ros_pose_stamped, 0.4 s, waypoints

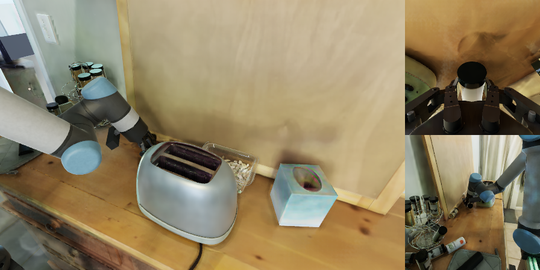R 480 -198 43, 31 -38 -87, 76 65 -1, 40. Camera 35 -561 526, 75 34 -57, 44 -90 5
pose: {position: {x: 0.4803, y: -0.1979, z: 0.0433}, orientation: {x: 0.404, y: 0.879, z: -0.109, w: 0.229}}
gripper: {position: 0.0401}

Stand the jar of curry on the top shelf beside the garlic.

pose: {position: {x: 0.4653, y: -0.1854, z: 0.0991}, orientation: {x: 0.574, y: 0.777, z: -0.060, w: 0.251}}
gripper: {position: 0.0001}
